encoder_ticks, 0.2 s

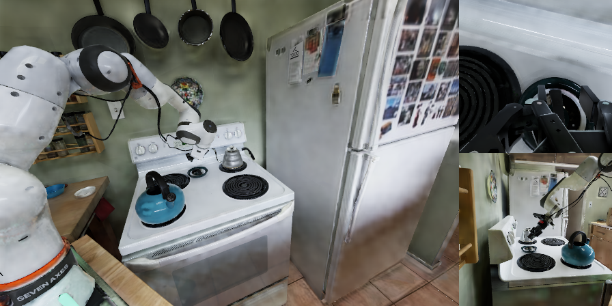R joints 6 35 -3 -103 75 136 57, 698 160 105, 29 67 -68, 92 -39 1, 42. Camera 9 -543 502, 78 51 -37, 52 -85 -8
2119,2442,2016,872,2900,3594,2696,42

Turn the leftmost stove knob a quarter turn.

2142,2289,2063,701,3021,3629,2643,42
